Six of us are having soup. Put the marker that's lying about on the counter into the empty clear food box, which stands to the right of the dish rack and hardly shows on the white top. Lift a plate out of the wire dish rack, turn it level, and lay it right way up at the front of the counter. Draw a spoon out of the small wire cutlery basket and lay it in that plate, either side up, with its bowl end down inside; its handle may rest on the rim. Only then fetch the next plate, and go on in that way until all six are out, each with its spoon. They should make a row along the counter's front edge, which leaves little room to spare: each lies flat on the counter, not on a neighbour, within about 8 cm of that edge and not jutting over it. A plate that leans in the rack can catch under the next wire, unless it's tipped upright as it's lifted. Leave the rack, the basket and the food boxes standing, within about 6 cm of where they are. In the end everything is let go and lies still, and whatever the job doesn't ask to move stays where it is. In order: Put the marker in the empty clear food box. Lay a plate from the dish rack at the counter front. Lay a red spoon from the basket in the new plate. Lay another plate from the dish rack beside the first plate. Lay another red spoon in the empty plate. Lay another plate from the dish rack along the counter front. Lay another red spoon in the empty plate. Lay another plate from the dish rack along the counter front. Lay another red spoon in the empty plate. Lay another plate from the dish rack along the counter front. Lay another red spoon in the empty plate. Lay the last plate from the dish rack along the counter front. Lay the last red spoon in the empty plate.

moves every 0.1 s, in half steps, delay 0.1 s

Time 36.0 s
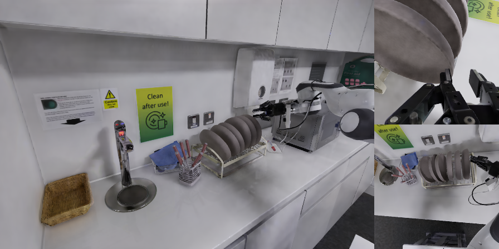C519 R602574513403523510475405480032e659549387

R515504520
R511494514
R506490509
R501490504
R498494500
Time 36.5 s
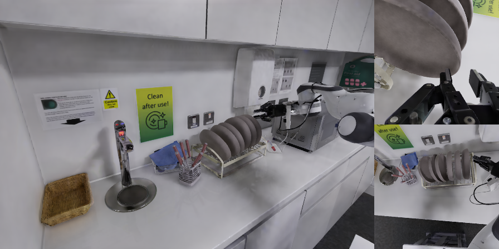C519 R604575516403522511476405482032e660553389

hold
R500506498
R500506498
R500504498
hold
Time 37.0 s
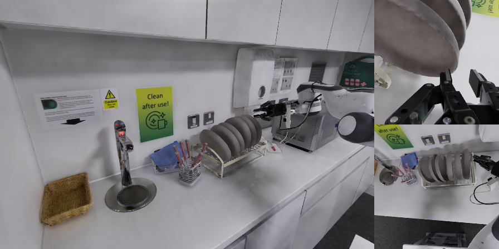C519 R604574516403523512475405482032e660553389

hold
hold
R499502496
hold
hold
hold
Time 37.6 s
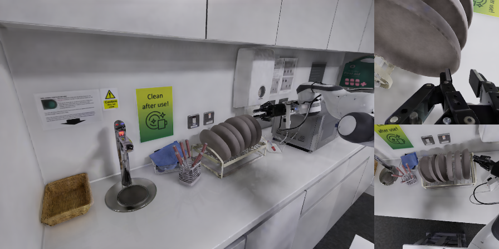C519 R604575516403523512475405482032e660553389

R500496498
R502496498
hold
hold
hold
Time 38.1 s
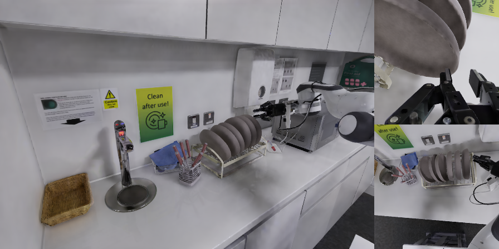C519 R604575516403523512475405482032e659552389

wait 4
R484504501
R468506501
R444510503
R426514506500498502500
R428512506
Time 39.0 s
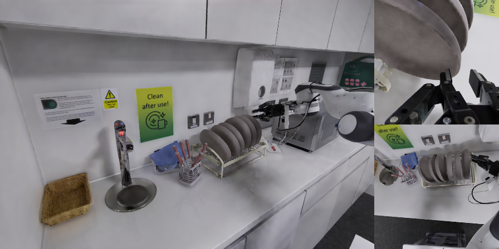C519 R601576516403523512475405483032e658552389

R440510506
R467506508
R485504509
R497502509
R499500508
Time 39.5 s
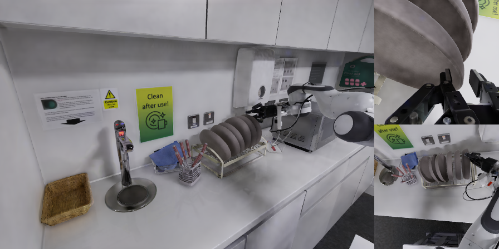C519 R592577516403524511475405482032e655552389

R499500506500500502468
R499500506500500502468
R499500506500500502472
R499500506500500502481
R499486506500500502490
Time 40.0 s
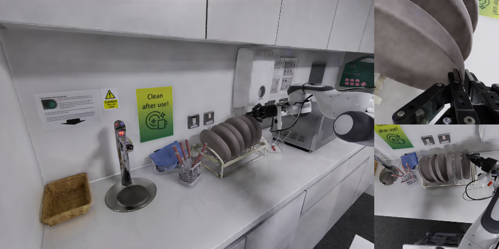C519 R592577516403524511475405482009e655552389

R499472506502500502493
R500442502500500502493
R504416497500500502493
R508394487
R511380472
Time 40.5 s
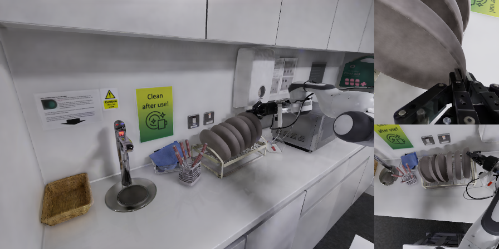C519 R593572517404523512475405480007e655552389

R510392466
R512410463494496501493
R509442468494496501494
R504468475492496501493
R501486480492496501494
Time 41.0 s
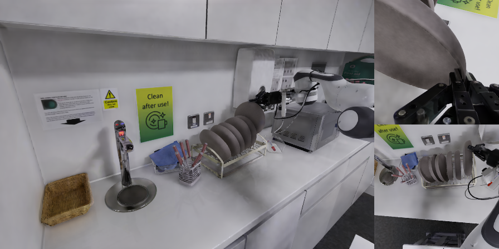C519 R594556515404523513475406479007e655547387

R499492480492496501494
R501492480492496501494
R501492480492496501493
R501492484494498501494
R502492488
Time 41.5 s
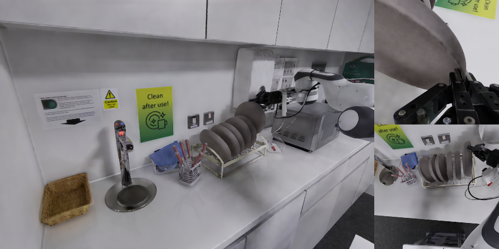C519 R594556514403523512475405481007e655547387

R501492492
R501494494
R499498496
hold
hold
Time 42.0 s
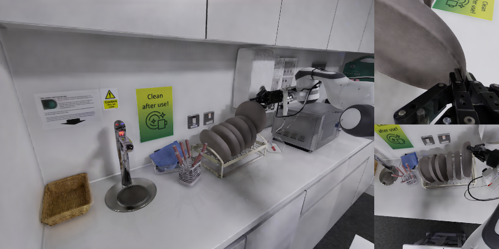C519 R594554512403523511476405482007e656545386

R500504502
R501502504
R501500504
R501500504
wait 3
R506490489507498495494
R514480475512498490493
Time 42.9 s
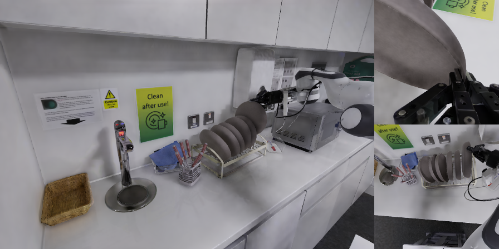C519 R595555512403523511476405482007e656544384

R536468439524496474493
R557462405534494462494
R583482377546492446494
R602506357552490436493
R613548353554490432493
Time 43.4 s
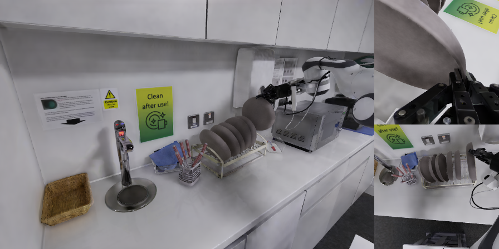C519 R603548504408536515461416463007e656532374

R616582359555490432494
R615616375556490434493
R611636388554490436493
R607650401553490438493
R604654409551490441493
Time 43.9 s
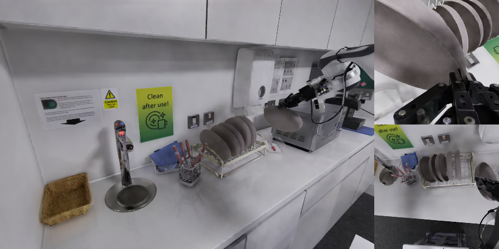C519 R626561484426562528437453437007e653513348

R602658420549488441493
R601656426549488441493
R599656435547488443493
R596652443546488446494
R589648453544488450494
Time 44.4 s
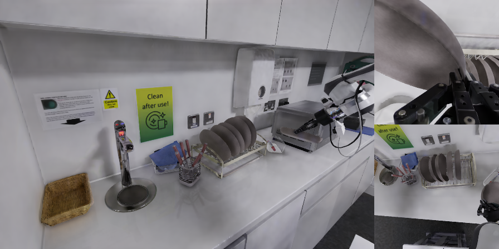C519 R647591471448572546432496427007e650508334

R585644461542488450494
R561628480532488460494
R540614497523490468494
R517594519514490477494
R504580536510492484494
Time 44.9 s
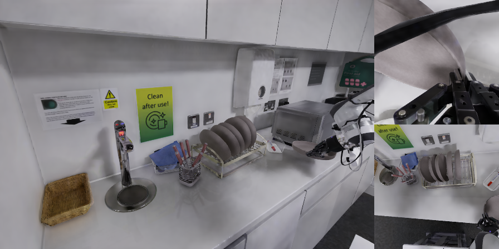C519 R662617462462571559436526428007e650508335

R497568543506492489494
R494558548505494491494
R494544552505494491494
R495536554505494493494
R492528552505494493494
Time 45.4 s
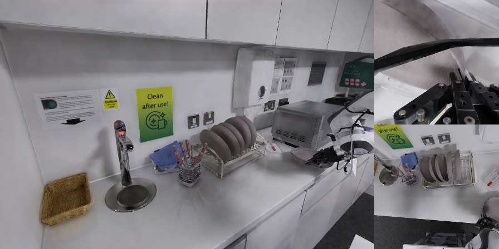C519 R663629463464571560438529428007e652510343

R494524550505494493494
R493516546503494493494
R493510542503496493494
R492506540503496493494
R492506536503496493494
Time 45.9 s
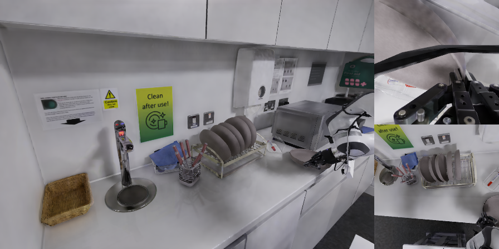C519 R663632465464571560438530427007e653512347

R491506534503496493494
R491506534503496495494
R491504532503496495494
R494504523
R498502512
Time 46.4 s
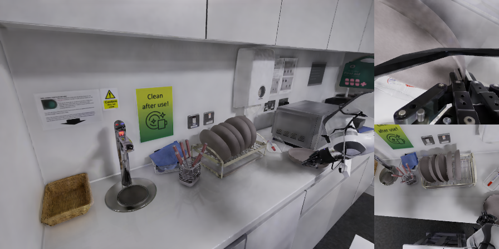C519 R662633468464571560440532427007e653513349

R501500504
hold
R501496496
R499496494
R499496494
R499496494
R501496494
R501496494
R499496494
R499496494
R499496494500500500523
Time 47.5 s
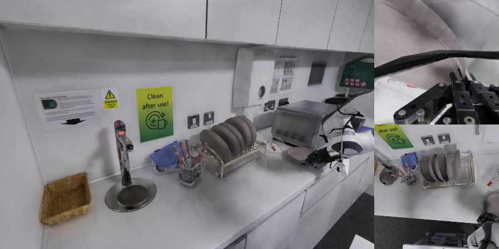C519 R662634470465571561440533427007e653514350

R499496494500500500523
R499498494500500500521
R497500494498500500512
R497502496
hold
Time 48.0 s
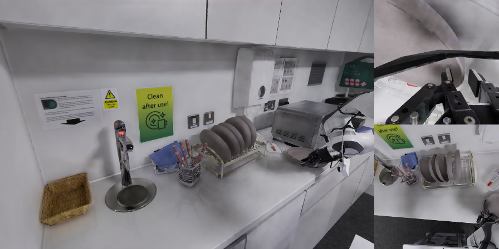C519 R662633469465571561440533427029e653513350

hold
hold
hold
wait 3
R508488488
R514474477
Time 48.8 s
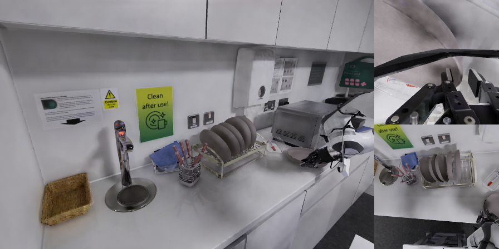C519 R662633469465572560440532427029e653513349

R517448459
R517426442
R470412442498498502500
R424406444495498505500
R368406449491496508500
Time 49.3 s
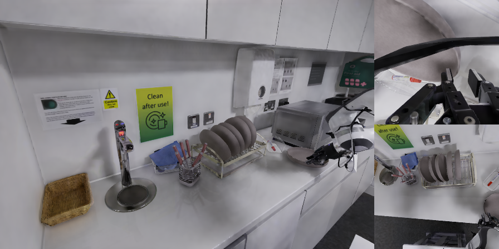C519 R664625464467573560440532427029e651510340

R332406453489496506500
R316410456487498504500
R318412457486500502500
R323418459486502502500
R329422462484502503500
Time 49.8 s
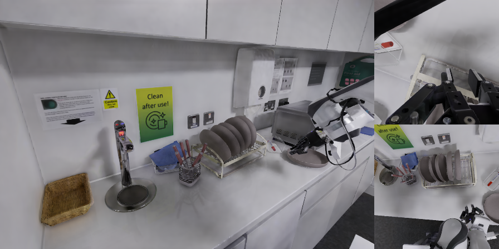C519 R633607458463577552441525423029e643506323

R330426468484502503500
R329430472482502503500
R324432477481502505500
R318432482479500508500
R318436488477500508500
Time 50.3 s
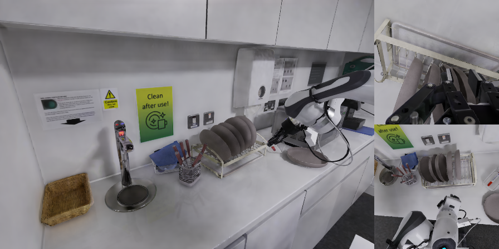C519 R600593452464581546440518422029e638506313

R314440493475500508500
R312448501473498509500
R307456508471498509500
R302466517469498509500
R299474526467498510500
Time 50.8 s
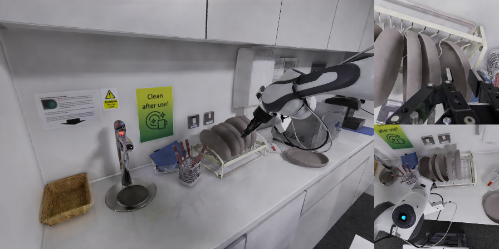C519 R566582447464586537439509421029e635507318

R297486532465498510500
R294494539463498510500
R295508549459498511500
R299522556457498511500
R327542559461498511500
